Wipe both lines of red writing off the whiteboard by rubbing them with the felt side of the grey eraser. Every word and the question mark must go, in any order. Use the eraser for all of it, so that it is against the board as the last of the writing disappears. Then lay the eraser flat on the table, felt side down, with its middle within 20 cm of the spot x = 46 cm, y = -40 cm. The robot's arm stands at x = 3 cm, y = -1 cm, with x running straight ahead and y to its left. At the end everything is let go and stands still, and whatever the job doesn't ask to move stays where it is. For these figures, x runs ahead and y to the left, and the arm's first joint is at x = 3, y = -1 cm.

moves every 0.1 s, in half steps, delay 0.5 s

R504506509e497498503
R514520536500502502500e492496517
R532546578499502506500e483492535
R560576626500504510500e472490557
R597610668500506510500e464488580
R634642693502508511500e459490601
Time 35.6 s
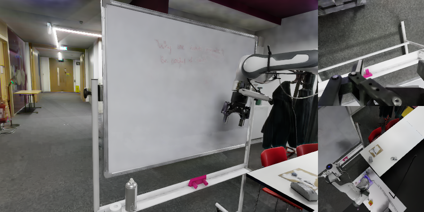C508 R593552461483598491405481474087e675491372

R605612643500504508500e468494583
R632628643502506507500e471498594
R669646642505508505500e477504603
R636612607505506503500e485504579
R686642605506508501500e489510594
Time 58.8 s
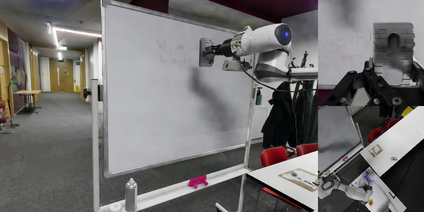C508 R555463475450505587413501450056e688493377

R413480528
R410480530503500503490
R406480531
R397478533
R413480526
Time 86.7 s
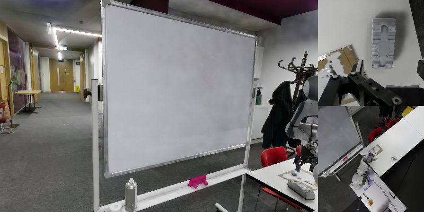C508 R727630502498600503401498488088e675497421

R504502501
R505502503
R503502503
R503502503
R503502505
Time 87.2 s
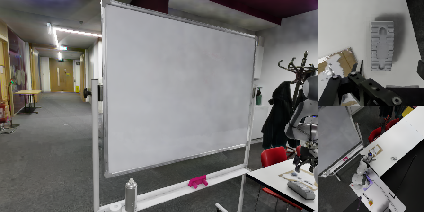C508 R726631501500600500401500489088e675497421

R503500505
R503500505
hold
hold
hold
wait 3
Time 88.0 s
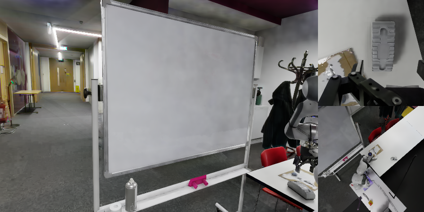C508 R727631502500600500401500489088e674497421

hold
hold
hold
hold
hold
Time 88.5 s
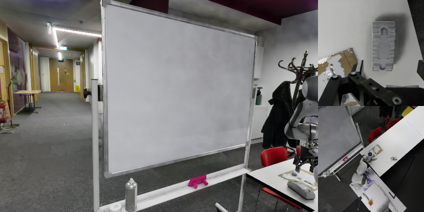C508 R727631502500600499401500489088e674497422

hold
hold
hold
hold
hold
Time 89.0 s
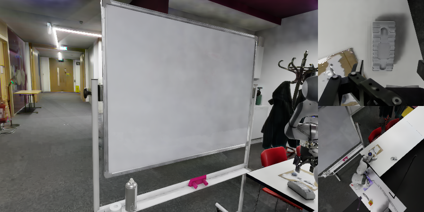C508 R727631502500600499401500489088e674497422

done
